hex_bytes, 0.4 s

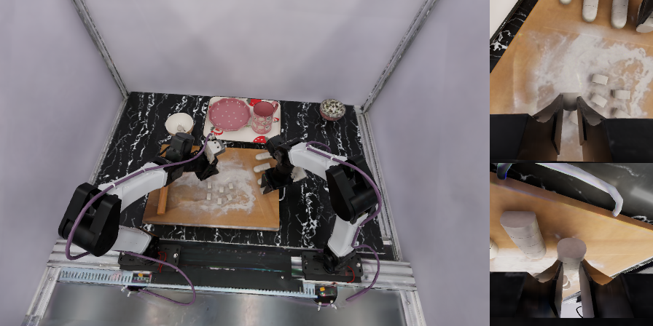R 99 888 410, -13 99 -6, 33 -1 -95, 18. L -87 825 461, 71 59 38, 47 0 -88, 17. Camera 934, 2 86 51, 100 -2 0

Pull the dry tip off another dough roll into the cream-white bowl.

8028057FE8007F880BFFF84051B78B9017E0743FFF
